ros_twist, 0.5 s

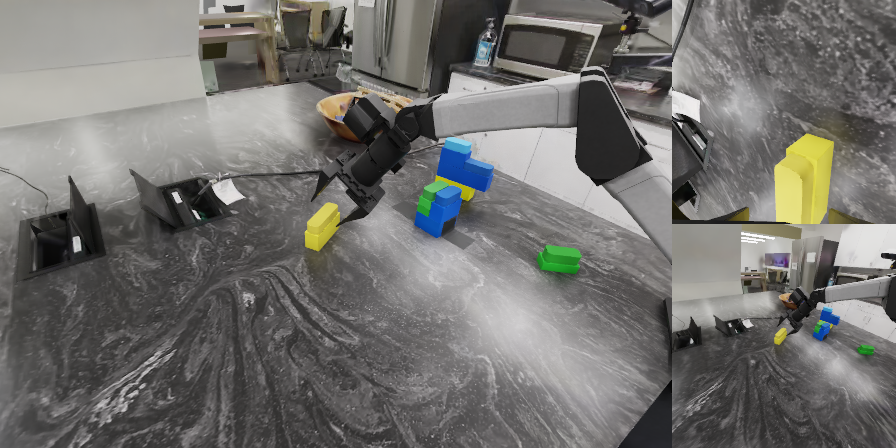R 617 75 69, 58 6 -81, -81 -7 -59, 68. Camera 288 568 460, 43 -69 -58, -84 -54 2

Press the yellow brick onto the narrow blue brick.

twist: {linear: {x: 0.013, y: 0.001, z: -0.019}, angular: {x: 0.00, y: 0.00, z: 0.00}}
gripper: {position: 0.068}
